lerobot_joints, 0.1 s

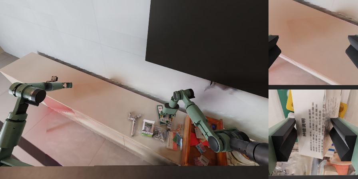R joints 128 -96 -78 -44 -6 72 18, 616 -279 83, 14 -6 -99, -15 -99 4, 40. L joints 71 93 -90 -109 5 80 -17, 670 438 391, 72 -2 -69, 0 -100 2, 75. Torso joints 506. Base. Camera 103 0 1000, 66 -1 -75, -1 -100 1
{"right_j1.pos": 127.9, "right_j2.pos": -95.6, "right_j3.pos": -78.3, "right_j4.pos": -44.4, "right_j5.pos": -5.7, "right_j6.pos": 72.0, "right_j7.pos": 17.8, "right_grip.pos": 53, "left_j1.pos": 70.9, "left_j2.pos": 93.4, "left_j3.pos": -90.1, "left_j4.pos": -108.8, "left_j5.pos": 4.9, "left_j6.pos": 80.1, "left_j7.pos": -17.4, "left_grip.pos": 100, "t1.pos": 506.4, "forward.pos": 0.0, "left.pos": 0.0, "turn_left.pos": 0.0}

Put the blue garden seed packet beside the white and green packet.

{"right_j1.pos": 128.1, "right_j2.pos": -95.6, "right_j3.pos": -78.3, "right_j4.pos": -43.8, "right_j5.pos": -5.7, "right_j6.pos": 71.5, "right_j7.pos": 17.9, "right_grip.pos": 39, "left_j1.pos": 70.9, "left_j2.pos": 93.4, "left_j3.pos": -90.1, "left_j4.pos": -108.8, "left_j5.pos": 4.9, "left_j6.pos": 80.1, "left_j7.pos": -17.4, "left_grip.pos": 100, "t1.pos": 506.4, "forward.pos": 0.0, "left.pos": 0.0, "turn_left.pos": 0.0}
